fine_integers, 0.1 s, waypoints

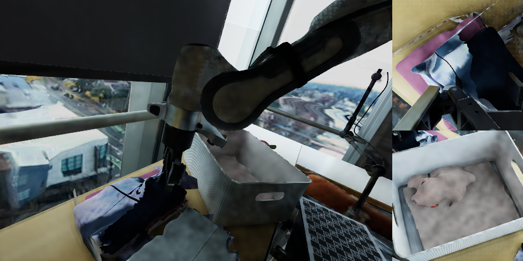R 649 231 87, 2 0 -100, -82 57 -1, 57. Camera 376 561 408, 53 -77 -35, -74 -62 25
64904,23102,8719,-14565,27670,-114,5675

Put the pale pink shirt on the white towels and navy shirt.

64290,18993,15591,-10320,29679,51,5610
